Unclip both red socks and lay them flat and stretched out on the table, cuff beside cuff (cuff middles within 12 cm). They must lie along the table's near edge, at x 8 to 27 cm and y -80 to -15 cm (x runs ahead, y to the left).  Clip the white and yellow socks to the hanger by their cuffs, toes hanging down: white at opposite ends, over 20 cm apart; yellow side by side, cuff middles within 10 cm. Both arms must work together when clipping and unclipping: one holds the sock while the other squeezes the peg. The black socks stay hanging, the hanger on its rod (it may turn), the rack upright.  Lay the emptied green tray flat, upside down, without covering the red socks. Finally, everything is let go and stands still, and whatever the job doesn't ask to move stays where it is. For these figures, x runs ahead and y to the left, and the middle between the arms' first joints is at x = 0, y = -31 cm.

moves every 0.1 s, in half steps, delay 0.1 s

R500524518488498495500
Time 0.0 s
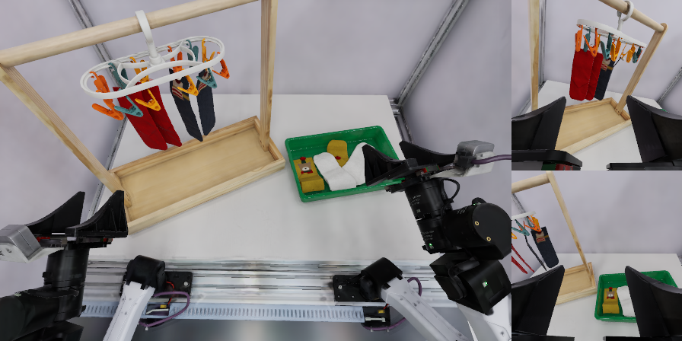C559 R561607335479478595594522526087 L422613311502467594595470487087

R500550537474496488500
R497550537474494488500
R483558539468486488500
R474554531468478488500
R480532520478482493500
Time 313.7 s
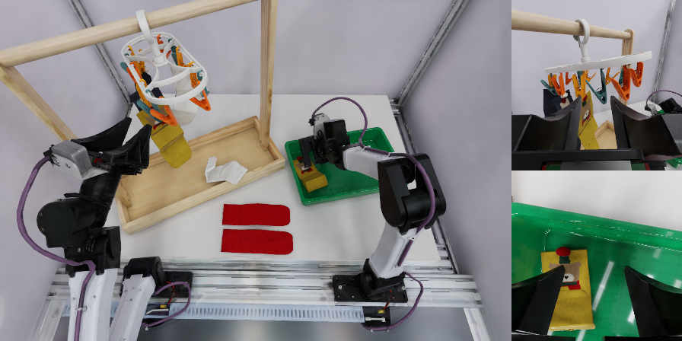C559 R550709396479573565594497534086 L439600343534451580592500460039

R503524497
R505522493
R505518490
R505518490
R505520488
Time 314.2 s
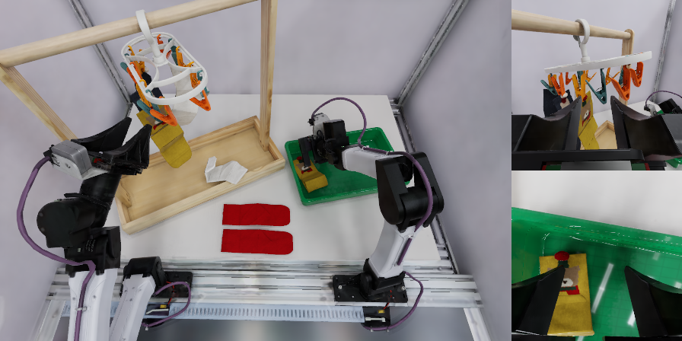C559 R550709397479572566594497534086 L439600343534451580592500460039

R505520488
R505520488
R504518486
R502516487
R502510490
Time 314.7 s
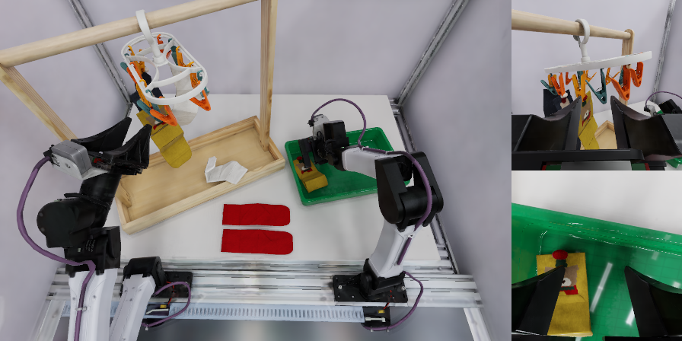C559 R551711396479572566594496535086 L439600343534451580592500460039

R500504494
R500504494
R500504494
R502504496
R502504496
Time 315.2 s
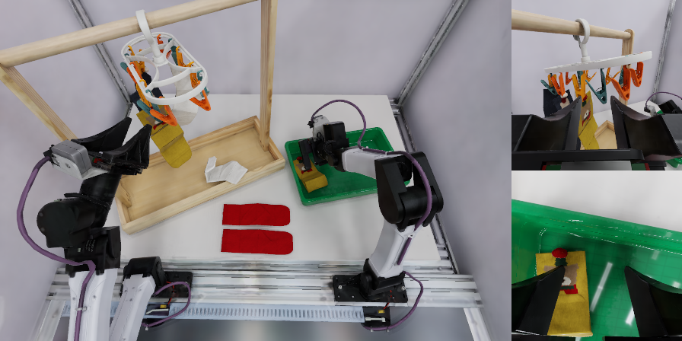C559 R551711396479572566594496535086 L439600343534451580592500460039

R500504494
R500504494
R502504496
R502504496
R502504496
R502504496
R502504496
R502504496
R502504496
R502504496
R502504496
R500504497
R500504497
R505504496
R509504498
R514504498
R518504500
R523504502
R525504502
R530502503
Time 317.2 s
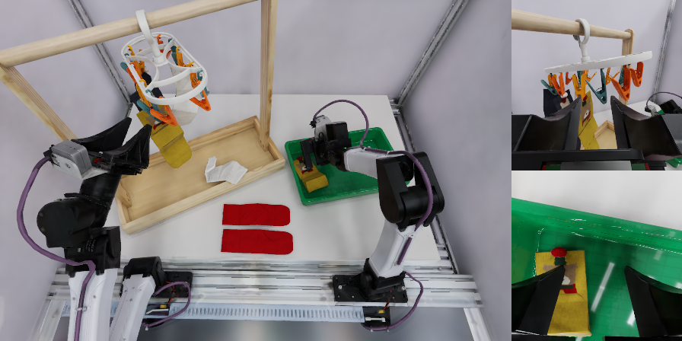C559 R552711396477572565593498536086 L439600343534451580592500460039

R530502503
R530502503
R530502503
R524490503500500494500
R518478503500500494500
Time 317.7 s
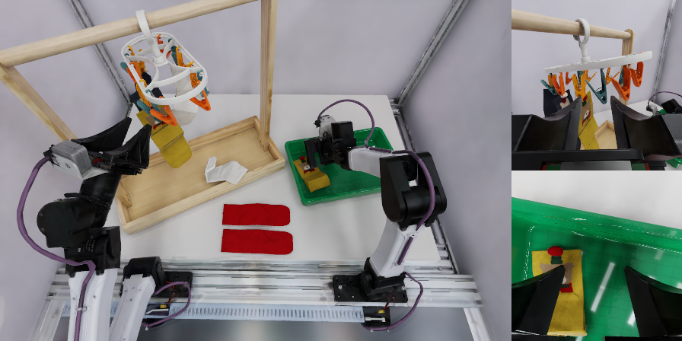C559 R555711396476572565593499536086 L439600343534451580592500460039

R504474499500504494500
R492470497500506494500
R478470493502508496500
R472472492503512497500
R464472492503510500500
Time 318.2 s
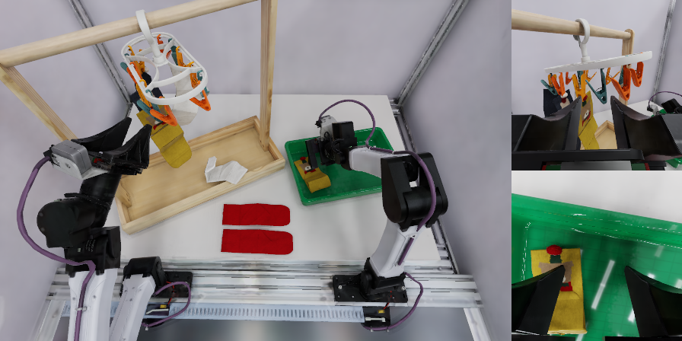C559 R555711395479574564594498533086 L439600343534451580592500460039

R469474495504508502500
R475474498505508503500
R477474498505510503500
R475472498505508503500
R470474497507508502500
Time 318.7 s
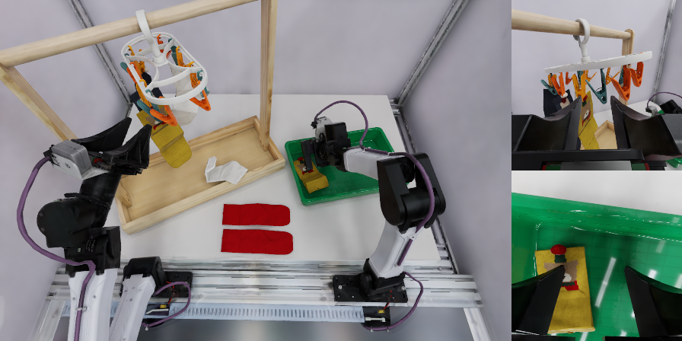C559 R552712393481575563596499530086 L439600343534451580592500460039

R470474497507506502500
R472474498507506502500
R477474501507506505500
R483474504508504503500
R485474505508504503500
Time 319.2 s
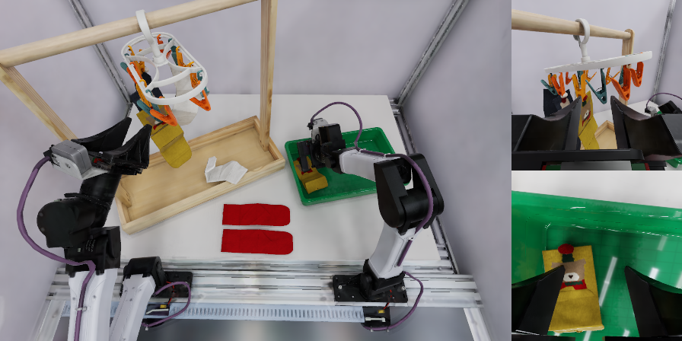C559 R549712392483575563596499527086 L439600343534451580592500460039

R487472506507502502500
R487472506507502502500
R487472506508500501500
R488472508507500502500
R492474509508502503500
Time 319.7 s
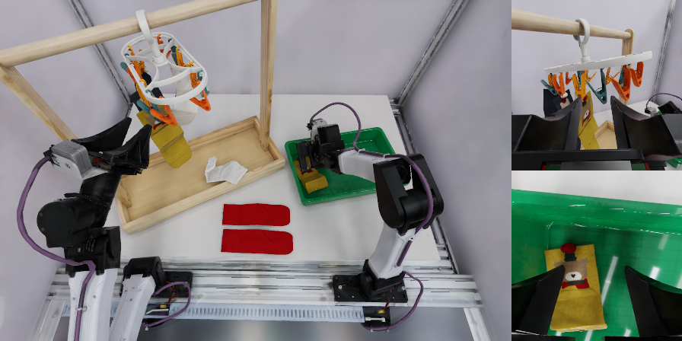C559 R548712391483576563596499527086 L439600343534451580592500460039

R499474514510502502500
R502478517510502502500
R502484514507502502500
R501492513
R501494513
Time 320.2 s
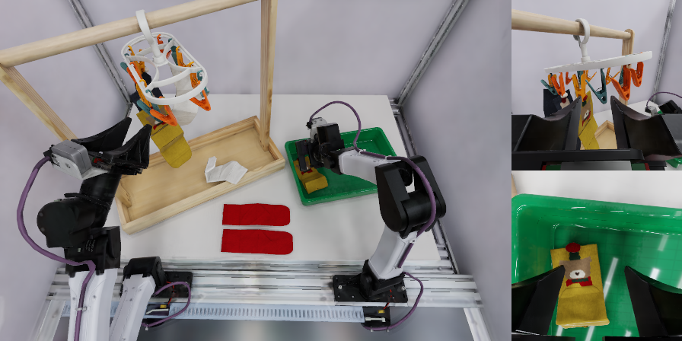C559 R547709391483575564596499527086 L439600343534451580592500460039

R499494511
R501494510
R499496508
R500498506
hold
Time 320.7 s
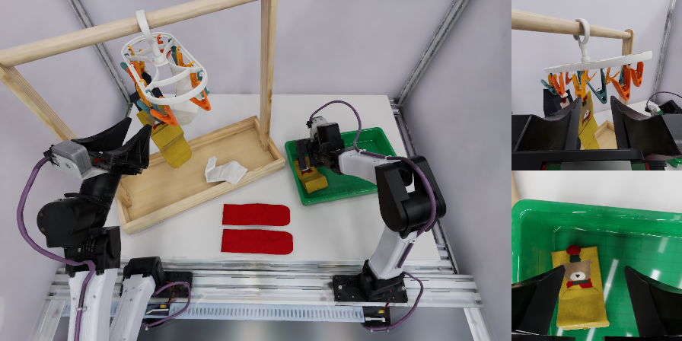C559 R547709392482573566596499527086 L439600343534451580592500460039

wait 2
R499492490
R499482477
R500480463499496498500
R502482448496492498500
R503500434489486496500
R501518428483482493500
